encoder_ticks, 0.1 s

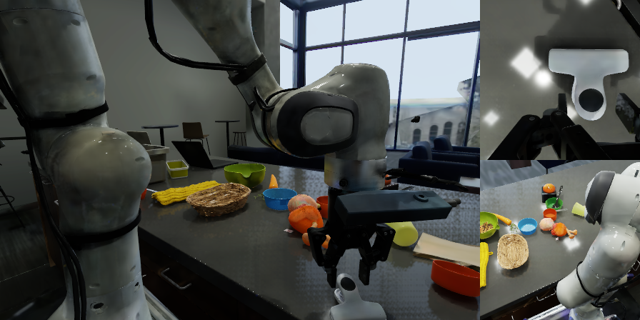R joints -4 -11 -46 -154 -13 146 -85, 275 -303 47, 0 0 -100, -71 70 0, 54. Camera -131 -426 335, 73 65 -19, 66 -75 -3
2002,1921,1529,296,1904,3706,1082,54

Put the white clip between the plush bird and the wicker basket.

2017,1952,1514,289,1938,3742,1053,54
